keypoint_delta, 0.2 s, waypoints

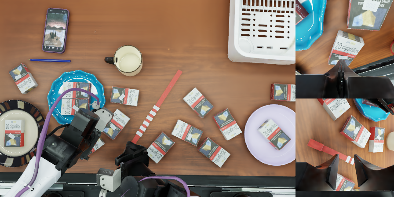R -79 768 -102, -64 64 41, 8 -48 87, 34. L -218 792 -90, 4 100 8, 84 0 -54, 0. Camera 844, -2 100 8, 100 2 0

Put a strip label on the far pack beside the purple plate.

R502491508505500513533509521 L500474500506498510506498510
